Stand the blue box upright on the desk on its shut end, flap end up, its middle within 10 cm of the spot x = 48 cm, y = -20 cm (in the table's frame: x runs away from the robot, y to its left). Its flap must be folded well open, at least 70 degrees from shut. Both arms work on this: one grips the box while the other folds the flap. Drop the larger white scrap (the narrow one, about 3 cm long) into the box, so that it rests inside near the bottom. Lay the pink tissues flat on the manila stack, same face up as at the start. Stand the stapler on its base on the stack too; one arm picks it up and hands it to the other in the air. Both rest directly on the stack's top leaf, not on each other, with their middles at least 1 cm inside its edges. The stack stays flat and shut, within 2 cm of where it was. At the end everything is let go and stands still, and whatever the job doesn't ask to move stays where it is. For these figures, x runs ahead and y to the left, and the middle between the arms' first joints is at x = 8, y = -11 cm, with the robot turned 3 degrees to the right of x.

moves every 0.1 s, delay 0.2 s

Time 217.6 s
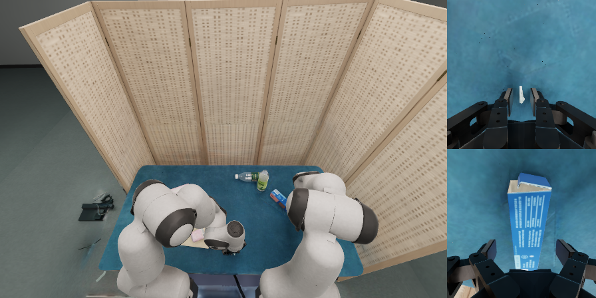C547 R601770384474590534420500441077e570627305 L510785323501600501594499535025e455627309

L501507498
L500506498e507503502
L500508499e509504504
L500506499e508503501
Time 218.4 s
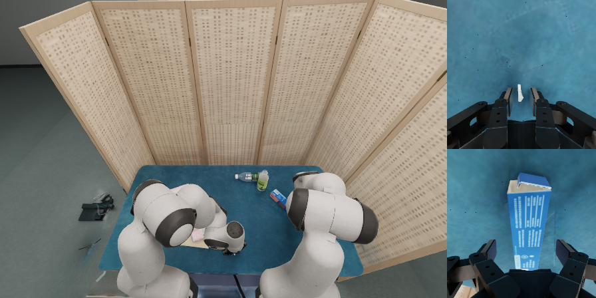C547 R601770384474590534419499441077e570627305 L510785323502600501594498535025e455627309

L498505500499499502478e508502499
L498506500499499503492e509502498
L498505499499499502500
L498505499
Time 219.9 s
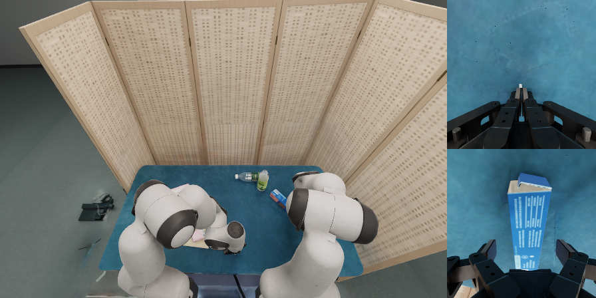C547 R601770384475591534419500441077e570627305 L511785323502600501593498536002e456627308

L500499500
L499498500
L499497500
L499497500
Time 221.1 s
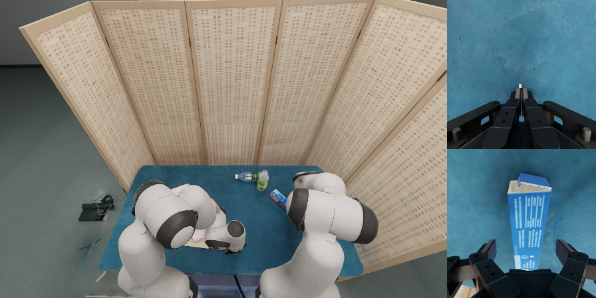C547 R601770384475591534419500441077e570627305 L512785323502600501593498537002e456627308

L497499500
L498499501
hold
hold
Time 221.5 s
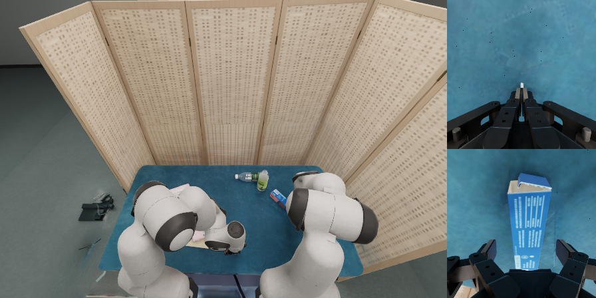C547 R601770384475591534419500441077e570627305 L511784323502600502593498536002e456627307

hold
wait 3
L501499499498500501499
L500496499497500502499
L501496500497500502499
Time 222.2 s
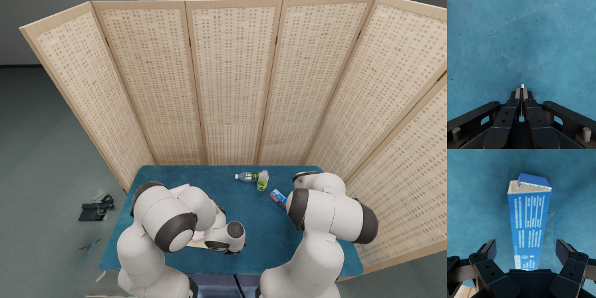C547 R601770384475591534419500441077e570627305 L511784323502600502593498537002e455627306

L500497501
L499499503
L499500503
L499500502500500502522e502499497
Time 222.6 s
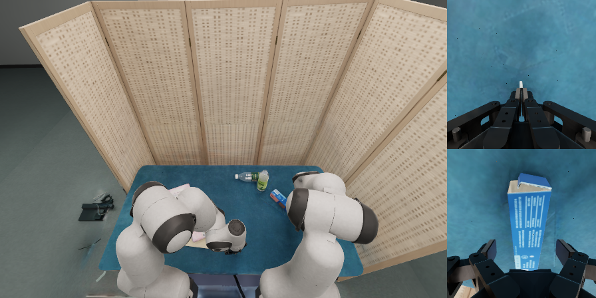C547 R601770384475591534419500441077e570627305 L512783323501600499593499537002e455626306

L499500502500500502522e502499497
L499500502500501502521
L500499502501501501509
L500499502
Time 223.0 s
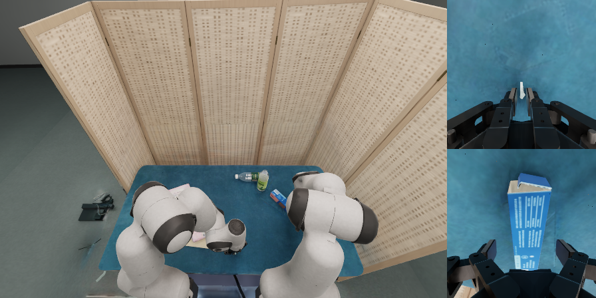C547 R601770384475591534419500441077e570627305 L512784322501600498593500537024e455626306

L500499502
L500499502
hold
hold
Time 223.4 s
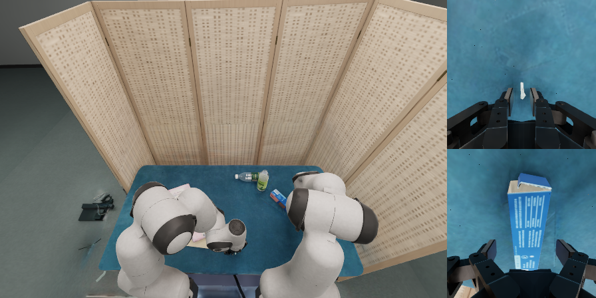C547 R601770384475591534419500441077e570627305 L511783323500600499593500536024e455626305

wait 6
L501501501
L501502502
L501504502
L501505501
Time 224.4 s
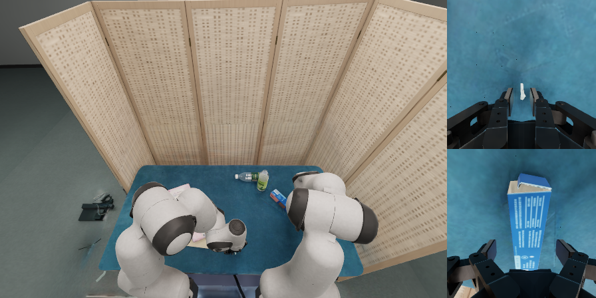C547 R601770384475591534419500441077e570627305 L511783323500600500593500536024e455626305

L501507500
L502508498
L503509497
L505510496
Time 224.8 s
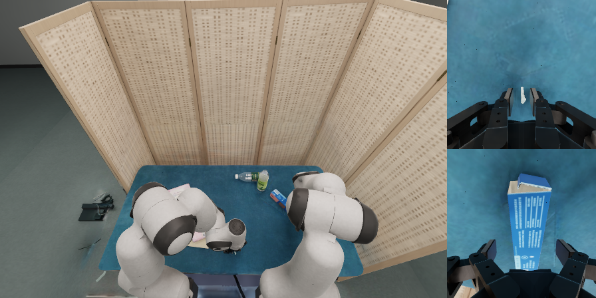C547 R601770384475591534419500441077e570627305 L510784325499600501594500535024e456626305

L505511495
L506512495497499499500
L506513495497499499500
L506513495497499498500
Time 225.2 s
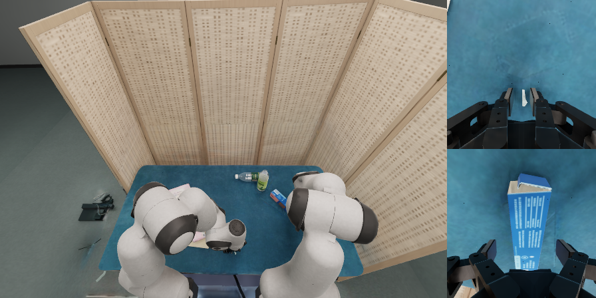C547 R601770384475591534419500441077e570627305 L510785325499600502594501535024e457627305

L506513495498499498500
L505512495497498498500
L505509495497498499500
L505506495496498498500
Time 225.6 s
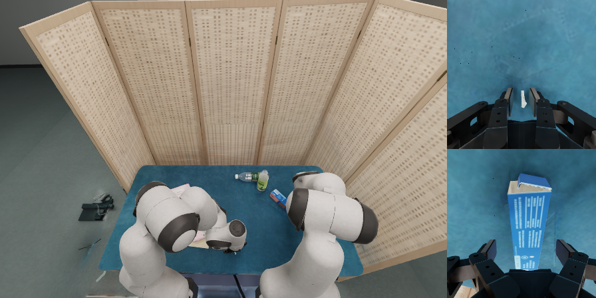C547 R601770384475591534419500441077e570627305 L510785325499600502594500534024e457627306

L505503495496498498500
L505501495496498498500
L504503495496499499500
L503506495497499499500
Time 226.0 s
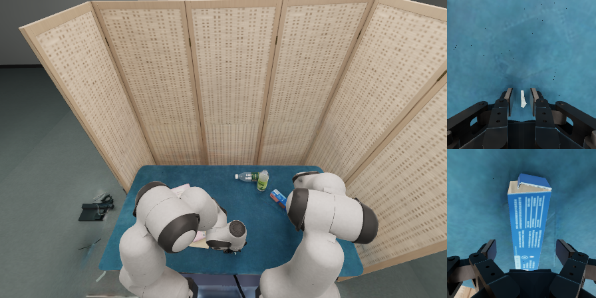C547 R601770384475591534419500441077e570627305 L511785325499600502594500535024e457627306

L501508496497499499476
L502510496497499499476
L502509495497499499479
L503509495497500499493
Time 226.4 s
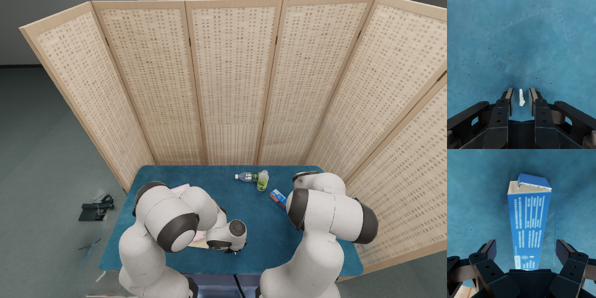C547 R601770384475591534419500441077e570627305 L511785325499600502594500535014e457627306

L503509495497499499494
L503509495497499499494
L503509495497499499494
L503509495
L503509495
L503509495
L503509495
L503509495
L503507495
L503505495
L503503495
L500500500500500500494
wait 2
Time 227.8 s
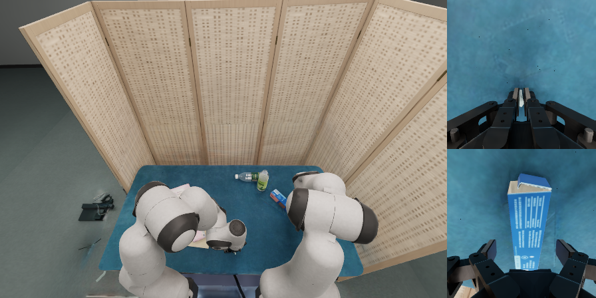C547 R601770384475591534419500441077e570627305 L511785325499600502593500535007e457627306

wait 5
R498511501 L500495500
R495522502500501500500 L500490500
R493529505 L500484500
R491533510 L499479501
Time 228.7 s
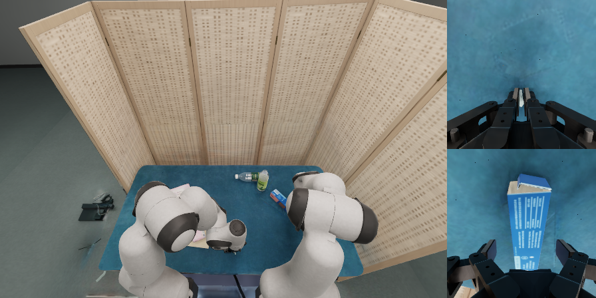C547 R601771384474591534419499441077e570628307 L511784325499600501594500535007e456627305

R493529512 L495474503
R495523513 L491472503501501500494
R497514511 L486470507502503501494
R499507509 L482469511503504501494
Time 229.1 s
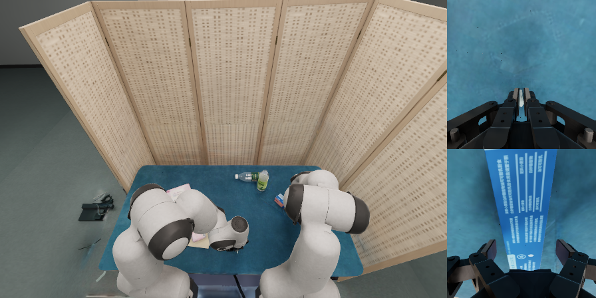C547 R599780384474591532419498441077e571631313 L514778325500600499593500536007e454624298

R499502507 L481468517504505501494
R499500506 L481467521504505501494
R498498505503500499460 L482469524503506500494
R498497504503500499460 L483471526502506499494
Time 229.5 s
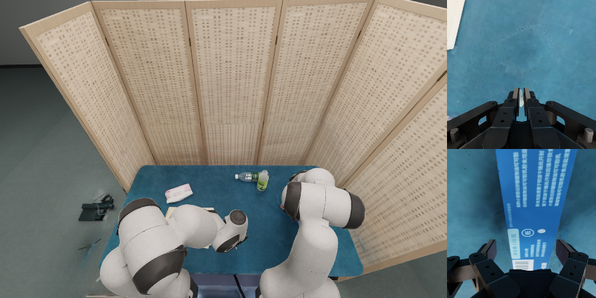C547 R599781386474591532419498441077e571633316 L511770330499600499595501531007e452621284

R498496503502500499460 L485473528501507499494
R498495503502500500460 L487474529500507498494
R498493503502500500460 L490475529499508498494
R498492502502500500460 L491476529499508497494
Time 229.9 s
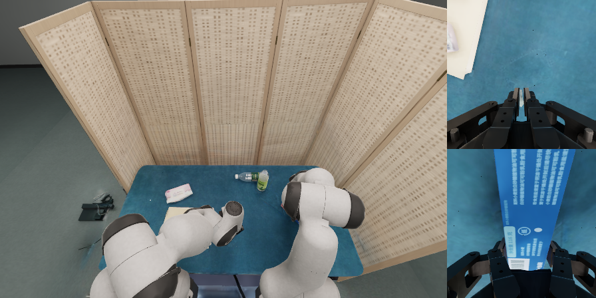C547 R599781386475591533419499441044e571633316 L505762339497600502597502524007e449620275

R497483502501500500460 L491476529499508498494
R497475502501500500460 L490477530499508498494
R494462501500498499490 L488477531499509498494
R490451499498496499490 L487477532499509499494
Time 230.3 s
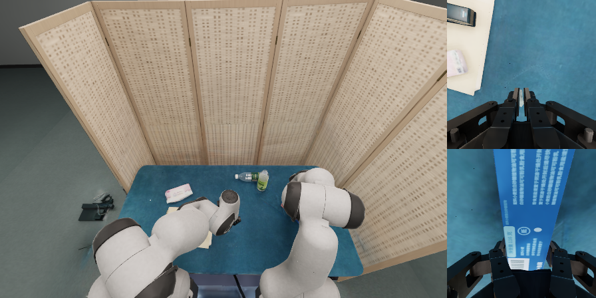C547 R599780387475591532420500440044e570632314 L502755348499600502599501517007e448620274

R479444494494488495490 L486477533499509499494
R468441489491481492490 L487477533500509500494
R456446486488474488490 L487477533500509499494
R449452484487469485490 L487477532500510499494
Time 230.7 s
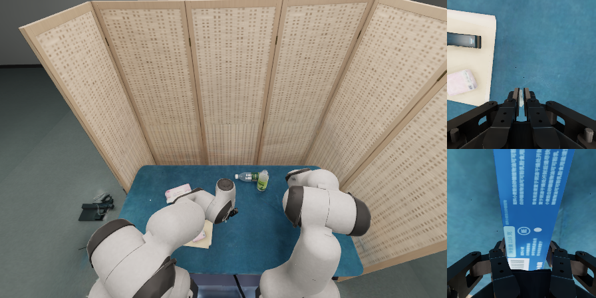C547 R598768389479595524427501432044e568628307 L498749358499600501600501509007e446620274

R447460482487465482490 L487478532499510499494
R448465482488463479490 L487478533499510500494
R450470483490462477490 L488479533499509500494
R451472485492462475490 L490480534499509499494
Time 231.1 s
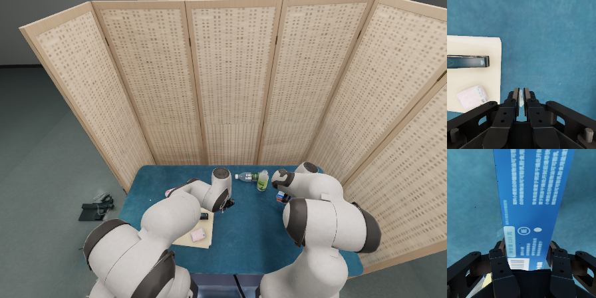C547 R584756388493600504457501410044e565623295 L494741367499600502600501500007e445620276

R452474487495462474490 L491482534498510499494
R454475488498462473490 L491484535497510499494
R456478489501462473490 L491486536497510499494
R458480488504462473490 L492487537497510498494
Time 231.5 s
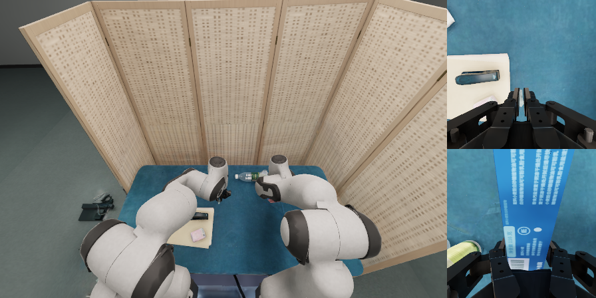C547 R568749387520598500498500400044e561621290 L490733377498600503600502492007e445620278

R459484486507462473490 L495487537497510498494
R460487485509462474490 L498486537497511498494
R460490484513462475490 L510487533498510499494
R460492485515462476490 L522489529498510499494
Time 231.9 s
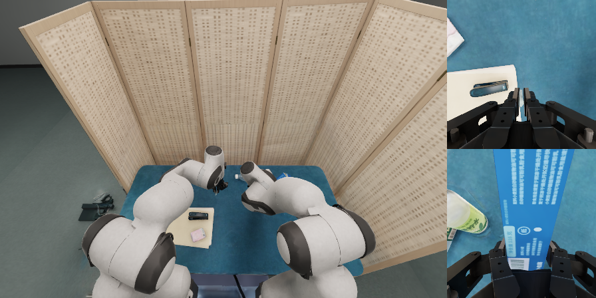C547 R555745388541590516535501406044e558620286 L487728385499600502599502485007e444620282

R460494486518462479490 L533495519498508499494
R460496487520462481490 L539501510497506498494
R464496488520464485490 L541506502497504498494
R467496489520467487490 L539509498498502499494
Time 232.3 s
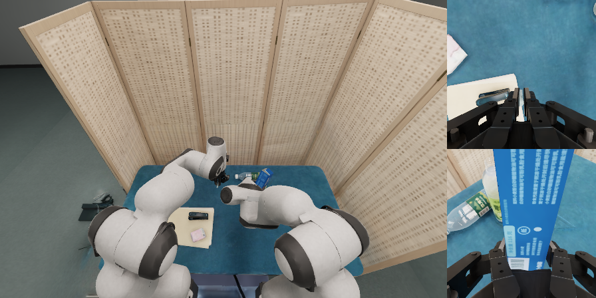C547 R539745387548570552574500433044e554620283 L492722392499600502597501476007e444620288

R472496490519472490490 L535509496
R476495492518475492490 L532508496
R481501494515480494490 L528507497
R485508495513484496490 L526507498
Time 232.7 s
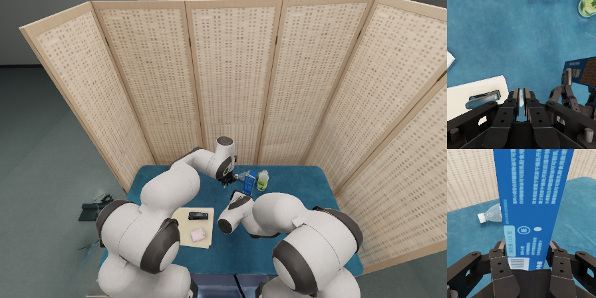C547 R527745386533553578592500461044e552620283 L502723390499600501597501475007e446621291

R492513497509491497490 L523507499
R494516497506494498490 L523507500
R493512497503496498490 L523506501
R492507498502497499490 L523505501
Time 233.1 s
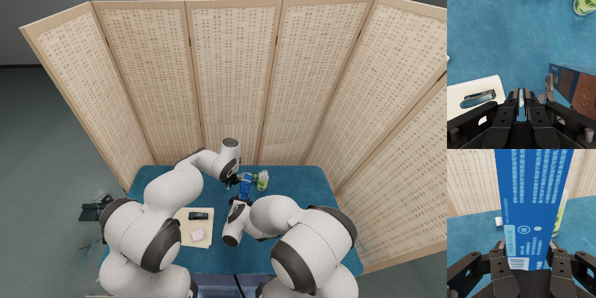C547 R525747385525544586596500471045e551621285 L505724389498600501597502475007e446621292

R494501499502497499490 L519506501
R494497501503498500490 L516506500
R494496502503498499490 L514507500
R494495502503498499490 L514507500
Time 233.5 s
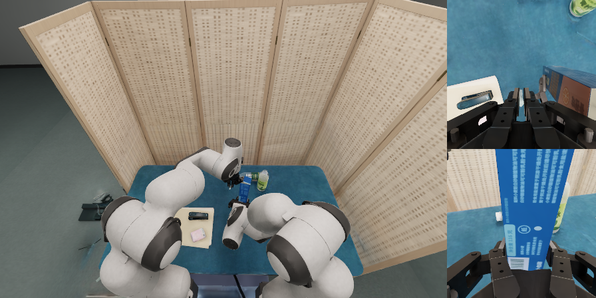C547 R525750384525545586596500472045e549621287 L507723389499600501597502475007e447621293

R494496502503498499490 L514507500
R494496501502497500490 L514507500
R494496501502497500490 L514507501
R494496500 L514507501
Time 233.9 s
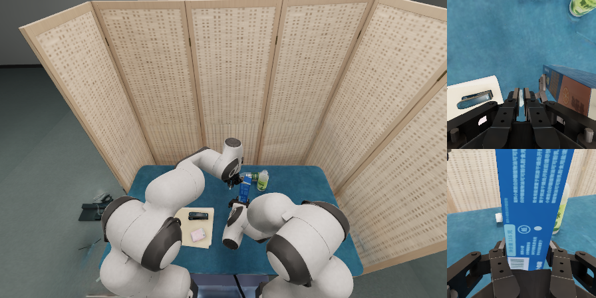C547 R525750385525544586596500472045e549621288 L507723389498600501597502474007e447621293

R495496500 L514507501
R496496500 L514507501
R496496500 L514507501
R496502500 L514507501
